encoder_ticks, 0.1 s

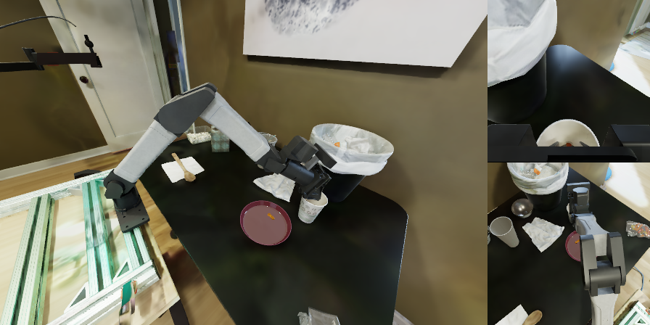R joints -36 134 93 12 0 0, 501 -362 122, 71 -51 -49, -59 -81 0, 27. Camera 34 -481 514, 57 60 -56, 76 -65 6
1640,3573,3102,2188,2050,2048,27

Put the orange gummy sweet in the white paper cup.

1642,3443,3018,2184,2052,2055,27
